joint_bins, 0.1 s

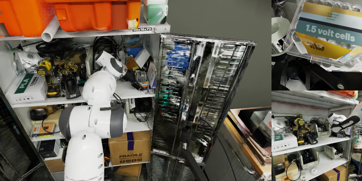R joints -5 34 0 -73 -48 115 -91, 765 -221 336, 16 -67 -72, -97 -24 0, 83. Camera -164 -149 1011, 79 -3 -61, -5 -100 0

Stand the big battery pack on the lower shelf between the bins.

128 127 128 126 127 131 127 255
